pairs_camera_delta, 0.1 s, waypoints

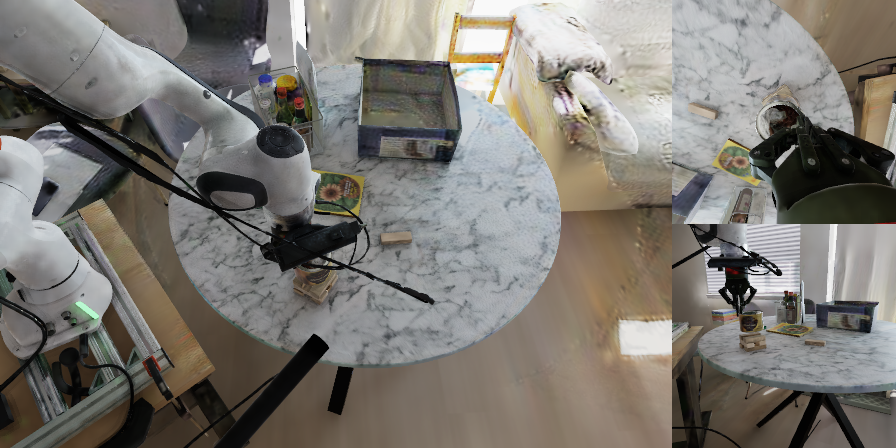R -83 77 960, 0 59 81, -89 36 -26, 8. Camera 942, 0 -60 -80

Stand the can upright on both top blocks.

position x=+4 y=+14 z=+11 rotation rx=-0.8 ry=-0.3 rz=+0.6 grip=-8
